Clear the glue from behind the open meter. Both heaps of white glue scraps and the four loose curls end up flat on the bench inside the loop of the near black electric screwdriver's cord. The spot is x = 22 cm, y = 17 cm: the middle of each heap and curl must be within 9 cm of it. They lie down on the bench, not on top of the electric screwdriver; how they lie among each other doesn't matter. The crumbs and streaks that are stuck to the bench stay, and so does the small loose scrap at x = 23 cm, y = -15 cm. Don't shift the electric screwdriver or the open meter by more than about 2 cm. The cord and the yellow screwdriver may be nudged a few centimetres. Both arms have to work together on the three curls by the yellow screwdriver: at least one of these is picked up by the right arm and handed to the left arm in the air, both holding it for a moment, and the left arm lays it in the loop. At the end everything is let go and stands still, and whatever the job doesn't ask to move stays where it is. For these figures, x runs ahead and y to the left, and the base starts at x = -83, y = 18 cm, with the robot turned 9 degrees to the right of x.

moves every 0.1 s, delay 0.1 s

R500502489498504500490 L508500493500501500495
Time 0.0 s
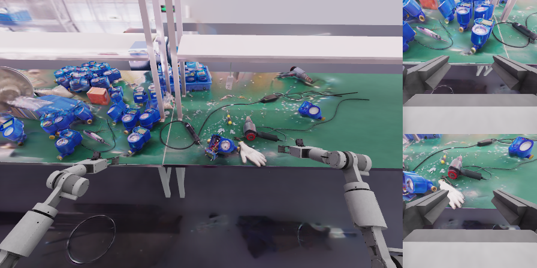C545 R611685414499567574600501501076e615640274 L385695404503565576600497499075e379642260 E500545

R500503479495508500490 L518499487500502499495
R500505465490517501485 L528500478500504499491
R500507454486525502492 L535500471501506500494
R498508445485528504487 L543500465500508500492e495498469
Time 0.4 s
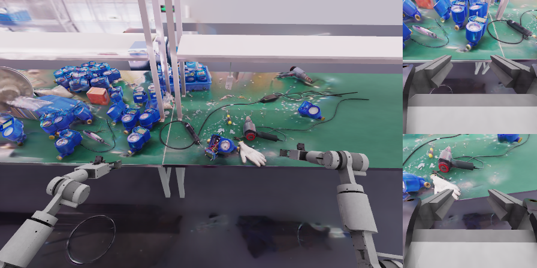C545 R612687402513575564598501479060e604640272 L392695396506565576600497495066e380642254 E500545

R497509438485529506492 L547501460500510500495e490496468
R496510436485529508487 L547501457500511500492
R496510437486530509492e485496505 L547501457500511500495
R497509436487530511487e498499503 L548501458500511500492
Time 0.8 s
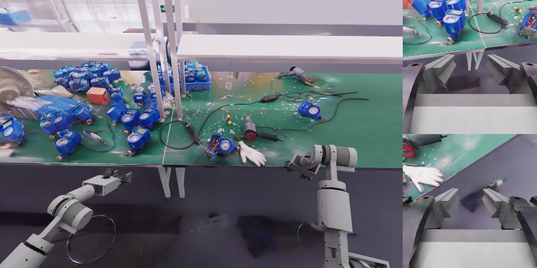C545 R611691375527589536578502437043e584637272 L412696379517565574598498480057e378640240 E500545

R500509436488529512492 L548500458500511500495e490492476
R497510437490529514486 L548500459500511499491e486492479
R496510437492529515492e505504486 L546500458501512500495
R497509443494529515492e514507483 L546500458501511500492
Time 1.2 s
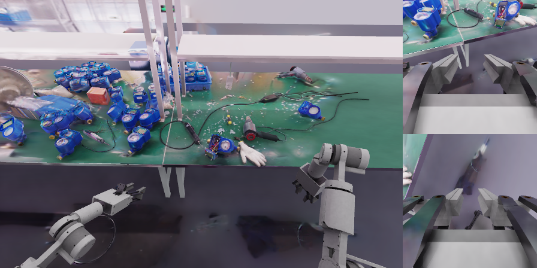C545 R610695347519598509541501409026e581636271 L432696360529565570593498463047e376637229 E500545

R499507451496526515500 L547500459500511500495
R498505465498518511500 L548500459500511500491e494495490
R498504475499511507500e513505482 L548499459500511500495e493495492
R499502488500505504500e522507487 L547499459501511500492
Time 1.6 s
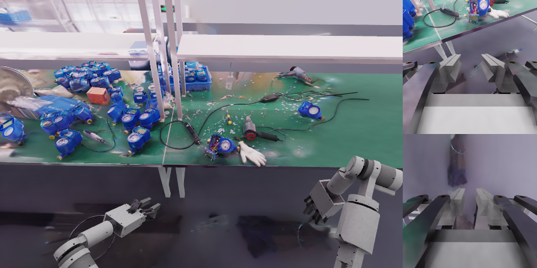C545 R609698329502600500507500400021e584638264 L453697342541565564585499447036e376634222 E500545

R501501496 L547499459500511499495
L547499458500511500492e500498497
Re518504497 L547499459501511500495e501500500
Re523505497 L547499460501511500495
